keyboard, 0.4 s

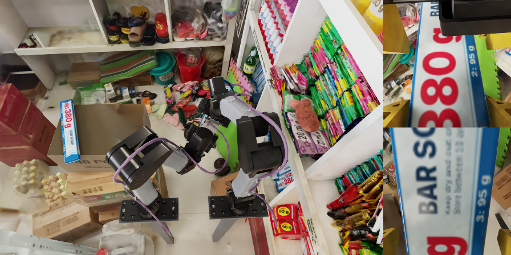R 81 793 553, -10 90 42, 88 27 -38, 88. L 47 805 490, 25 44 86, 87 28 -40, 61. Camera 870, -1 85 53, 100 1 0

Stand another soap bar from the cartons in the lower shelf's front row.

R> f1 s1 x1 L> f2 s1 x41
